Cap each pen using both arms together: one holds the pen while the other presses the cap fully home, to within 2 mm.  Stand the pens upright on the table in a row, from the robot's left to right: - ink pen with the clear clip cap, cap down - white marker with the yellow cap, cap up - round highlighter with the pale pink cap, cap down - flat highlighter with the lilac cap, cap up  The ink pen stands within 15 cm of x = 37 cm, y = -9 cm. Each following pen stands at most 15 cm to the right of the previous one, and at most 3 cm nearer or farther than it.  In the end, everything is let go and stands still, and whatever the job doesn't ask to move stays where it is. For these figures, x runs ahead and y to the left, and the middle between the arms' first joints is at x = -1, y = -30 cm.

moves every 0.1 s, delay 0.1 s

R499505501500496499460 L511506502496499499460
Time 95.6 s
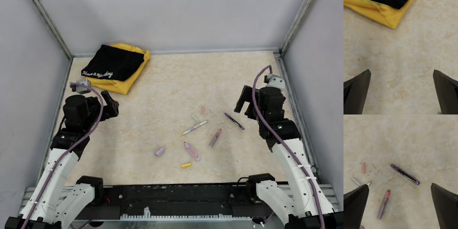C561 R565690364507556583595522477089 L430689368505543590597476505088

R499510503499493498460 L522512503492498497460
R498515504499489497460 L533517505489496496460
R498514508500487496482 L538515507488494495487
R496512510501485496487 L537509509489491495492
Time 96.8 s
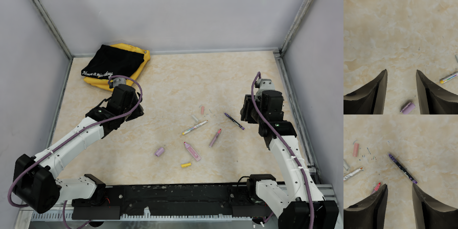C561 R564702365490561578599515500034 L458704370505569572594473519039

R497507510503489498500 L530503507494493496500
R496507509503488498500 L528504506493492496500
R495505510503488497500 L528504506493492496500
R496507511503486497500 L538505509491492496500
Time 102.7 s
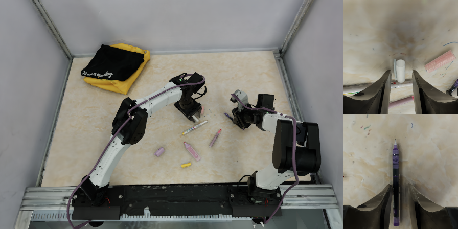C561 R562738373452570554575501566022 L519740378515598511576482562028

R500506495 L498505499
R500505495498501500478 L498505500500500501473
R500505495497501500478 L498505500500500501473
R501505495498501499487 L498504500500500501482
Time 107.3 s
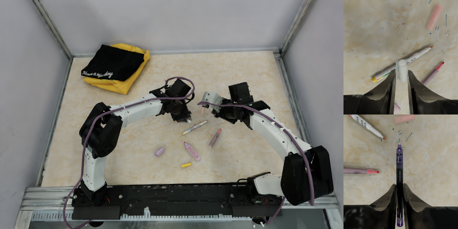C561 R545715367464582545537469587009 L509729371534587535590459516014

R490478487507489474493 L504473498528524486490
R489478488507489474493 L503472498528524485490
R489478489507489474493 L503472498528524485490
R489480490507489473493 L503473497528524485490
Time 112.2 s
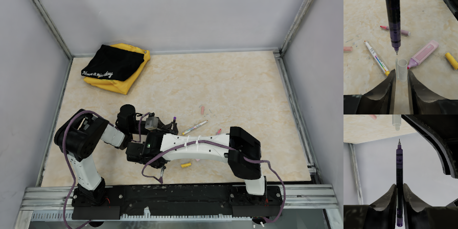C561 R496694348520566572407489536009 L495721350599508493492510401014

hold
L500499502
L500497503
L499496504501500500490
L499494506
L500490506
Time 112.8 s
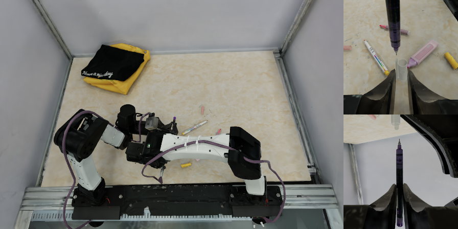C561 R496694348519567572407488536009 L494721350599509493492509401014

L501487505
L502485504
L502485504503500500490
L503488505
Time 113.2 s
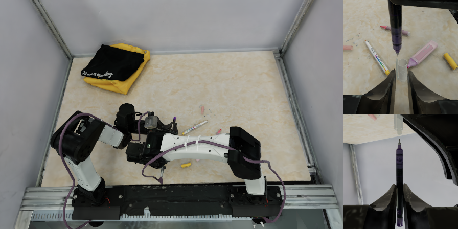C561 R496694348520567572407489536009 L494719350599509493493509401014

L503492505
L503494506
L504494506
L504494506503501499490
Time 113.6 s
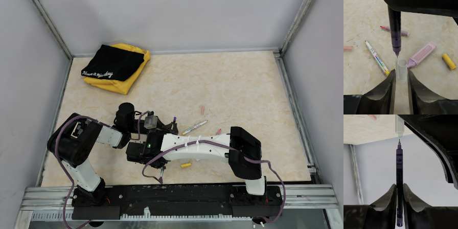C561 R496694348519567572407488536009 L494719350599510494493509401014

L504493506503501498490
L503494506503500498490
L502497503
hold
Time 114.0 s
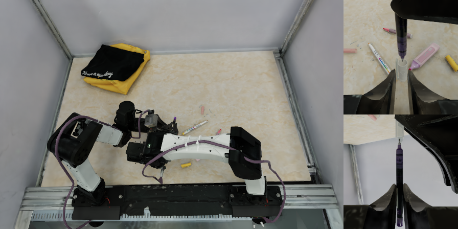C561 R496694348519567572407488536009 L494717351599510494493511401014

hold
hold
hold
hold
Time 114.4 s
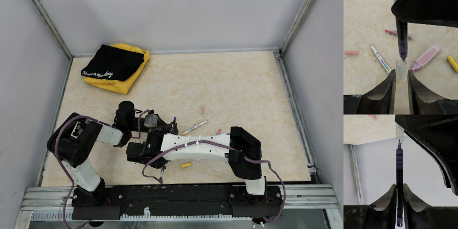C561 R496694348519567572407488536009 L494716352599509494493513401014

L500502499
L500502499
hold
hold
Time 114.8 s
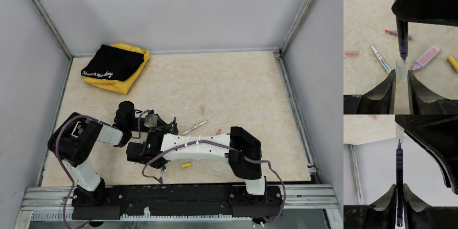C561 R496694348519567572407488536009 L495717352599509494493513401014

L500499498498500501490
L500497497499500502490
L500494498
L500491499
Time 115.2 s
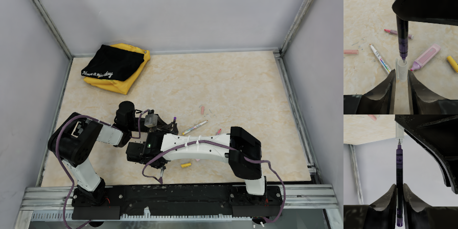C561 R496694348519567572407488536009 L494717352599509494493511401014

L500486500
L500484499
L500484498
R500501499 L501484498
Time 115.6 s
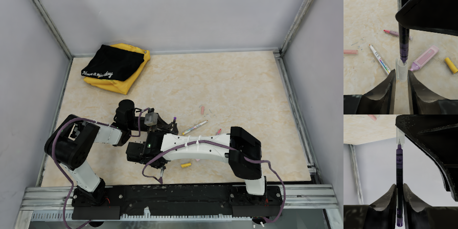C561 R496694348519567572407488536009 L494715351599510494493509401014

R500503499499500500493 L502484500503500499490
R500505498498500499493 L502483501505501498490
R500508497497501499493 L502483501506501497490
R500510496496501499493 L502482501507501497490
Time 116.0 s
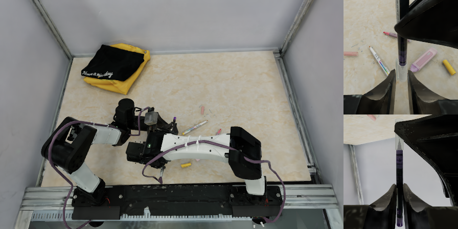C561 R496694348519567572408488536009 L495713351599510493493509401014

R500510496496501499493 L502483501507501497490
R500510496496501499493 L502483502507501497490
R500509496496501499493 L502484502507501497490
R500509497496501499493 L502484502506501497490
R500509497496500499493 L502484502506501497490
R500508497497500499493 L502484502507501497490
R500508497497500499493 L502484502507501497490
R500508497497500499493 L502485502506500497490
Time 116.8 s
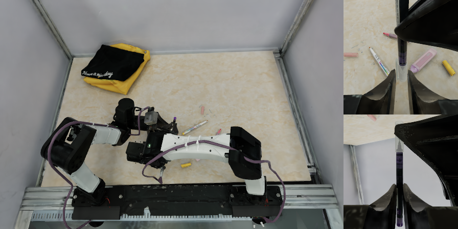C561 R496694348519567572408487536009 L495712351599510493492509401014

R500508497497500499493 L502486502506500497490
R499507497497500499493 L501490502505500498490
R500507498497500499493 L501490502505500498490
R500507497497500499493 L501490502505501498490
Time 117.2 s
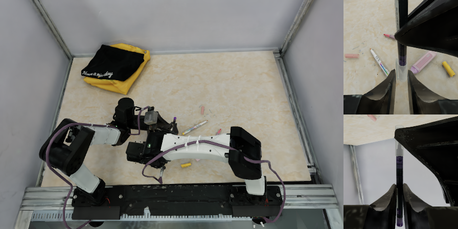C561 R496694348519567572408487536008 L495711351599510493492510401014

R500508497497500499493 L501491502505501497490
R500508497497500499493 L502491502505501497490
R500505498 L501495501503501498490
R500503499499500499493 L500498501502500499490
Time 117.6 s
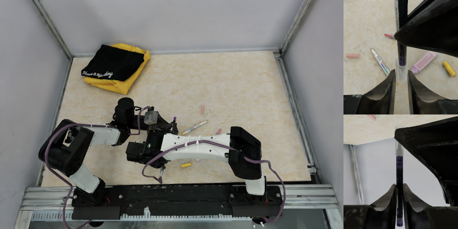C561 R496694348519567572408487536008 L495711351599510494493511401014

R500503499
R501502499 L500501500500500500490
R501500500500500499493 L499504500499500501490
R501499500 L499505500
R501498500 L499505500498500501490
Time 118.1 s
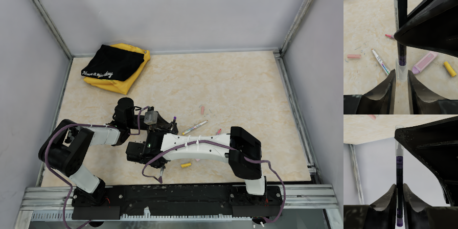C561 R496694348519566572408487536008 L495711351599510494493512401014

L499506499
L499506499
L499506499
L499506499497500501490
L499506499497500502490
L499506499497500502490
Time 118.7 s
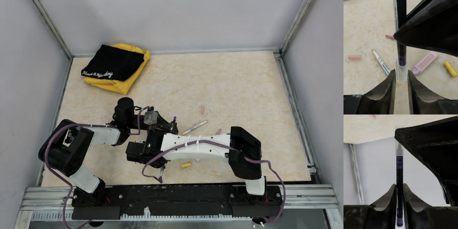C561 R496693348519566572408487536008 L495710351599510494493512401014

L499507499497499502490
L499507499497499502490
L499507498497499502490
L499507499497499502490
L499507499497499502490
L499507499497499502490
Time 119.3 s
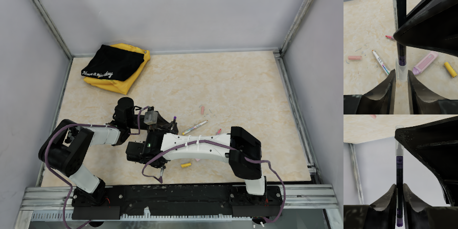C561 R496693348519566572408488536008 L495710351599510494492512401014

L499506499497499501490
L499506500
L499505500
L499505500
L499505499498499501523
L499505499498499501523
